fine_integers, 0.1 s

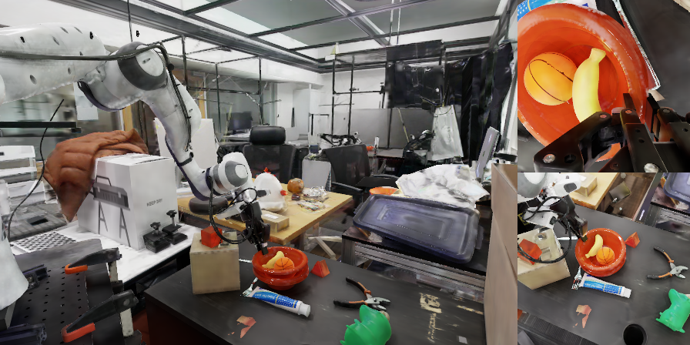R 650 108 74, 4 -42 -90, -9 90 -43, 15. Camera 153 -585 525, 56 80 -21, 82 -58 -2
65021,10799,7415,-1573,30436,-6824,1524

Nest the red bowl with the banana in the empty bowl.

64996,10801,7407,-1573,30443,-6828,372
